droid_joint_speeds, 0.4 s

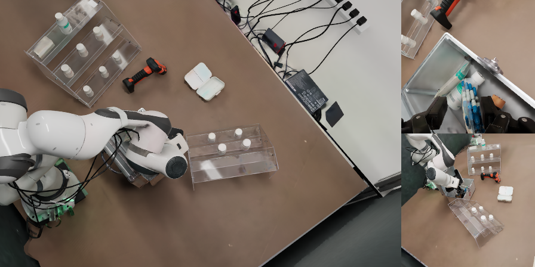R joints -77 1 48 -144 35 121 -98, 373 -74 122, -3 57 -82, 70 -58 -43, 46. Camera 299 -515 1493, 18 25 -95, 82 -58 0

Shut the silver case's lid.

[-0.02, -0.34, -0.10, 0.19, 0.05, -0.51, 0.03, 0.27]
